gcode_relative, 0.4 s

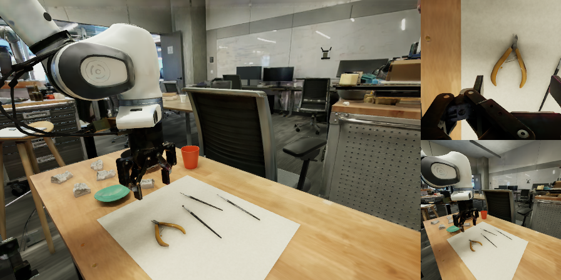R 469 -69 122, 0 -2 -100, 100 9 0, 74. Camera 240 -468 387, 70 64 -31, 67 -74 -2

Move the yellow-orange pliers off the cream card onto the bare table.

G91 G1 X0.9 Y-0.8 Z-15.8 A0.2 B0.1 C-0.9 S74.2
